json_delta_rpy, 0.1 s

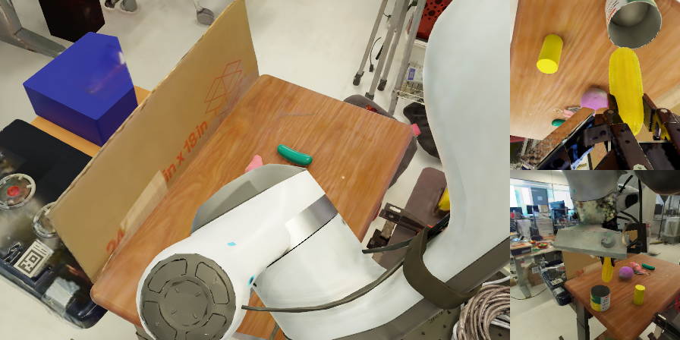R 506 184 149, 28 -44 -85, 84 54 0, 28. Camera 283 453 797, 32 -53 -78, -85 -52 0

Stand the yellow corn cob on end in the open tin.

{"arm": {"position": {"x": 0.7, "y": 3.3, "z": -1.8}, "rotation": {"roll": -1.0, "pitch": -0.5, "yaw": -0.4}, "grip": 0.00}}
